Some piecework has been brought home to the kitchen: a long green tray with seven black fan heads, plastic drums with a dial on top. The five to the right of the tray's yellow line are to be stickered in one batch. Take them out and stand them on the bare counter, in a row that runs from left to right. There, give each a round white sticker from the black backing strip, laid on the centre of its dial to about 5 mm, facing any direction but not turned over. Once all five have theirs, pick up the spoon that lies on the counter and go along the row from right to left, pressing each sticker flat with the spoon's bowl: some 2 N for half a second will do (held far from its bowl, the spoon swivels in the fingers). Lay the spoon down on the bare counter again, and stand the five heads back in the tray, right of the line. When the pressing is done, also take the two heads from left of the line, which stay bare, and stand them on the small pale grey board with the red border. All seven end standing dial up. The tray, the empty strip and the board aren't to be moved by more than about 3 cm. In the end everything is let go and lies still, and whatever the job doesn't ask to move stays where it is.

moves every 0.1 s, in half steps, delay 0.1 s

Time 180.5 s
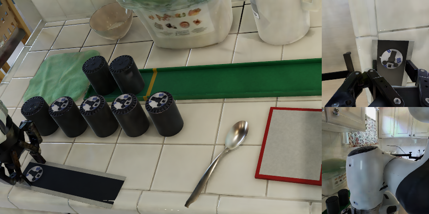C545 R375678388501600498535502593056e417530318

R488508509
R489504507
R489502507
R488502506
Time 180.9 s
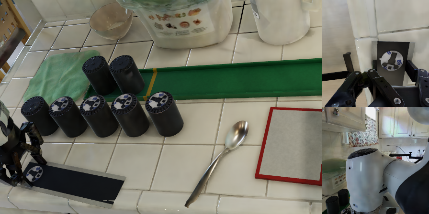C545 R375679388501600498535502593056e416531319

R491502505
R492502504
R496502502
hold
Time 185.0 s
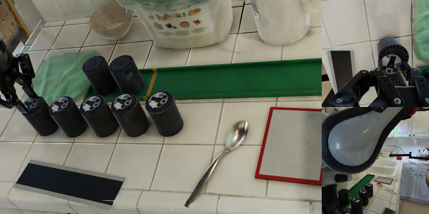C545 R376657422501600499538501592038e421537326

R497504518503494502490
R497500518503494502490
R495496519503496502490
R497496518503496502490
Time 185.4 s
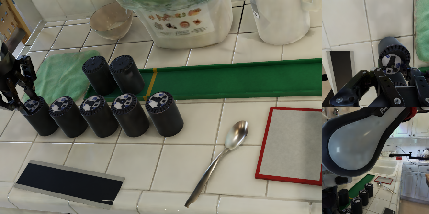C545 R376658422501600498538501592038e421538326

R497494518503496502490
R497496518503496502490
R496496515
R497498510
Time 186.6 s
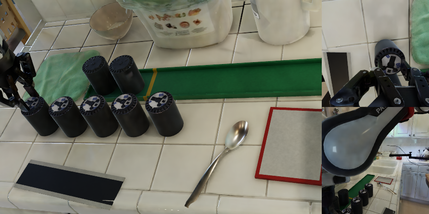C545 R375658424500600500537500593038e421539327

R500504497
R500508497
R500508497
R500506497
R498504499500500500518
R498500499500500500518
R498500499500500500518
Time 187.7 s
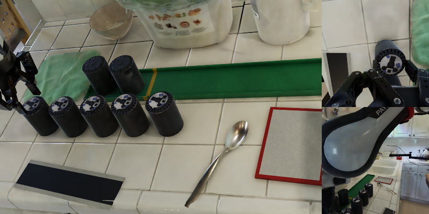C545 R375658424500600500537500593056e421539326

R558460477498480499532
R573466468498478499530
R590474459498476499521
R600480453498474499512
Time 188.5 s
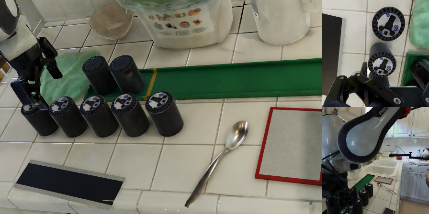C545 R394655422500600501516499599089e429529324

R599482438498470499500
R597482436498470499500
R595482437498470499500
R593482438497468500500
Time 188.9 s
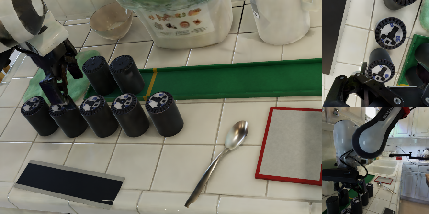C545 R411655417500600501501499600089e436522322

R593482438499468502500
R592482440500468500500
R592482440500468500500
R591482439500468500500
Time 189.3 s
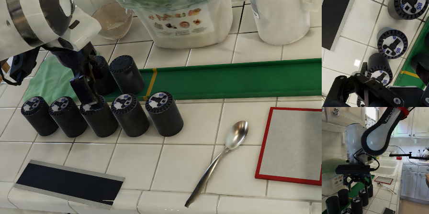C545 R424655413500600500488500599089e441518320

R587484441500468500500
R587484441500468500500
R588484442498468499500
R587484443498468499500
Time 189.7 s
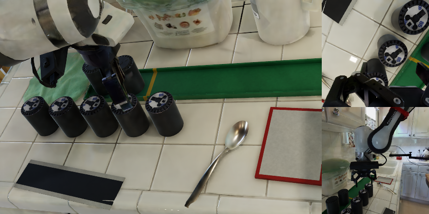C545 R438655408500600500474500597089e447514318

R587484443500468500500
R586484445501468498500
R584484444501468498500
R584484444501468498500
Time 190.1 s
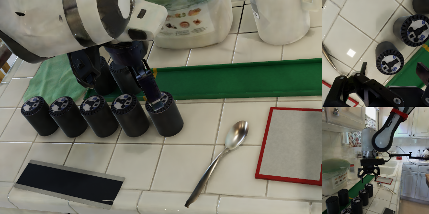C545 R453655404500600500460500592089e453511315

R583484445500468500500
R583486445500468500500
R582490447498468499500
R582494447498468499500
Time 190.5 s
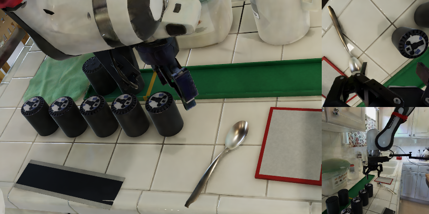C545 R467654399500600500448500585089e459509313

R576498450500468500500
R572512452501468498500
R568526454501468498500
R564538456500468500500
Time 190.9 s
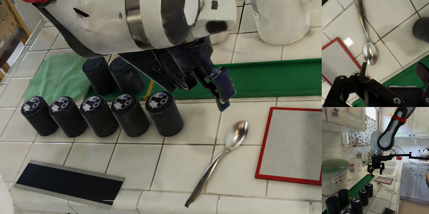C545 R481656394500600500436500577089e464509312

R539560467498468499500
R517572478498470499500
R497576488500472500500
R488570493500476500500
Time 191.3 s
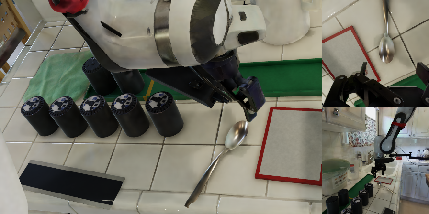C545 R488665390501600500425500567089e469512315

R490546497500482500500
R494536501500488500500
R495528504500492500500
R495526504499494502500
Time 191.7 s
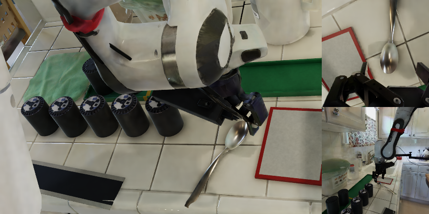C545 R488671389501600500422501563089e470516319

R495524504
R495524504
R495520504
R493520502
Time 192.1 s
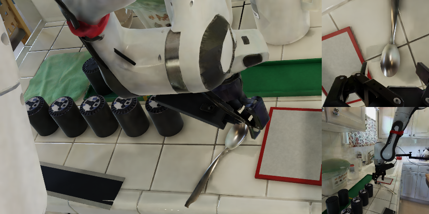C545 R488675389501600500422501562089e470518321

R494520501
R494516501
R494512501
R493506502
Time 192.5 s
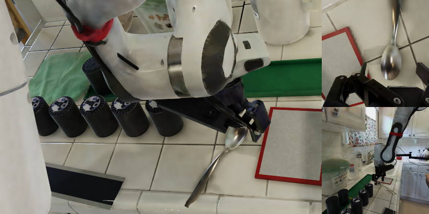C545 R488677389501600499422501562089e471520323

R493504502
R494502501
R493502499
R496500499
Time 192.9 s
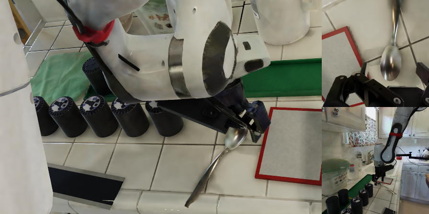C545 R488678389501600499421501561089e471520323

R496500499
hold
hold
hold
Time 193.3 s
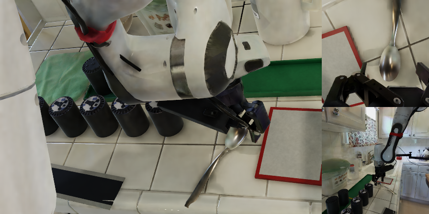C545 R487678389500600500420500560089e472520323

hold
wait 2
R502500494501504498478
R502502491501508498478
R503502490500506500460
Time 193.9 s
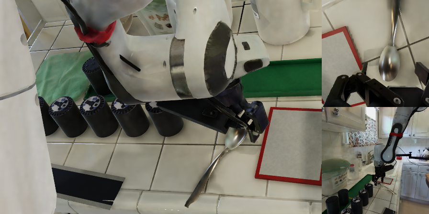C545 R487678390500600500421500561081e472521323

R501502488500504500460
R502500491500502500460
R502498491500502500460
R501498493500502500460
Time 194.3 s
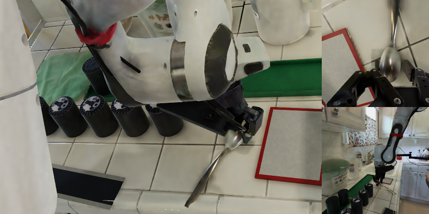C545 R487678389500600500422500562040e472521323

R501498493500502500461
R501498493500502500464
R501498493500502500464
R501452493500502500464
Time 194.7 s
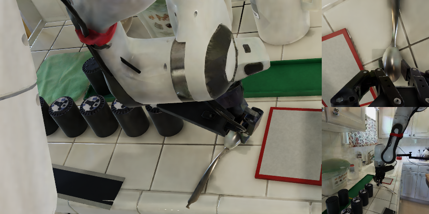C545 R487678389500600500422500563036e472520323

R501408493
R501360496
R498328493
R470338502
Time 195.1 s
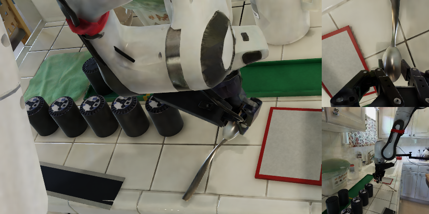C545 R488666390501600502423500563036e470514317

R442364513
R405410528
R381448542
R370478554
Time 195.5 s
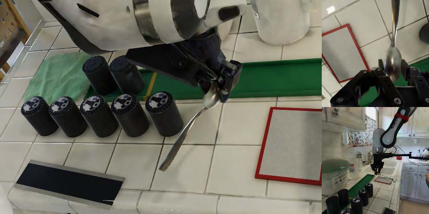C545 R481650393501600502423499564036e466506308

R371492565
R377506574
R383522579
R421524563494498498490
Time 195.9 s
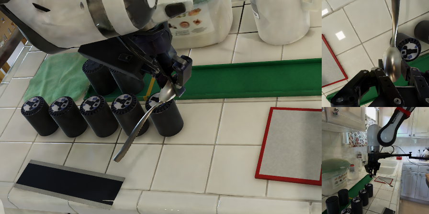C545 R461648401499600503423498564036e460506309

R457520543494498498490
R489512527494498498490
R501504518494498498490
R503498515
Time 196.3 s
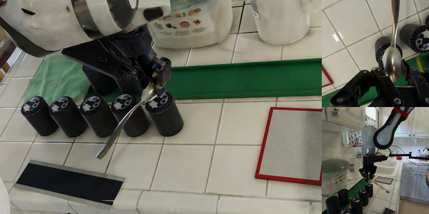C545 R453651406499600502423498564036e458510314

R503496512
R503496512
R502500507
R502502504
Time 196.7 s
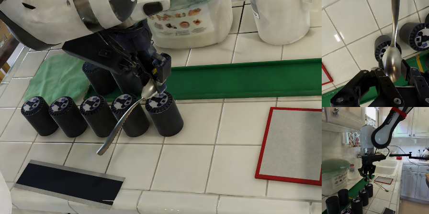C545 R453651407500600500422499563036e458511315

hold
hold
hold
hold
